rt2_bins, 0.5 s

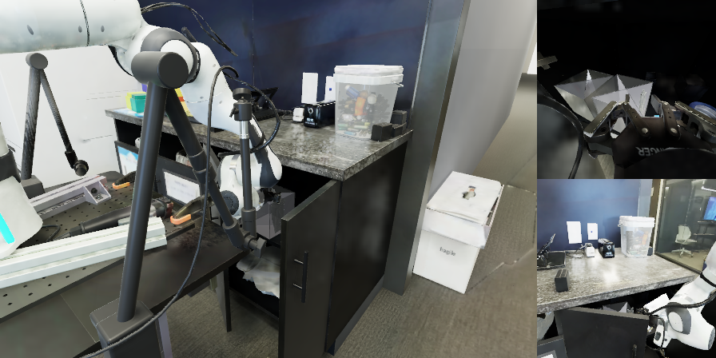R 764 65 191, 88 35 -33, 37 -93 -1, 48. Camera -18 -658 695, 68 63 -38, 68 -73 0

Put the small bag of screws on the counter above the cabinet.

0 138 132 125 128 129 126 109
